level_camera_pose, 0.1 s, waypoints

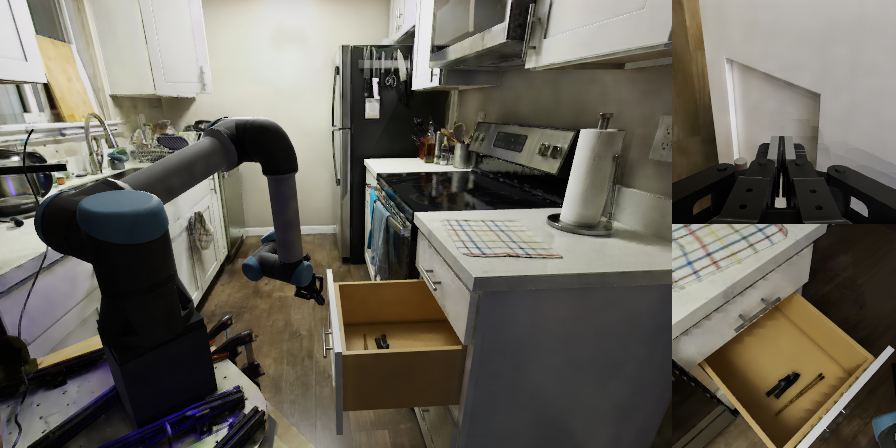R -65 657 1007, 57 82 -11, 82 -56 4, 1. Camera 373, 0 34 94, 100 1 0
R484664502557582489582444504001

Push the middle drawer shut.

R483667501557581489582443505000
